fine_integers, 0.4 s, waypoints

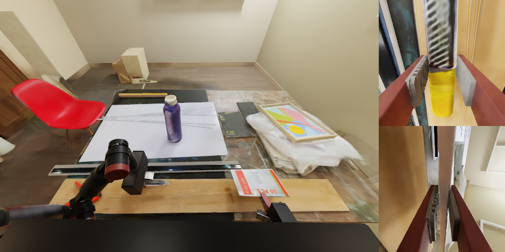R 252 -288 99, 92 -5 -40, 40 1 92, 10. L 320 207 54, 1 0 -100, -100 -3 -1, 27. Base. Head 0 47. Camera 109 0 659, 68 1 -73, 1 -100 0
25189,-28846,9871,15072,14778,9315,964,31996,20656,5426,-22444,21889,-86,2682,0,0,0,3,8193

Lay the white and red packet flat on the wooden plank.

23490,-28738,8309,15275,14571,9104,569,29925,19555,5388,-22399,21989,-10,2322,-8,0,-3,0,8166
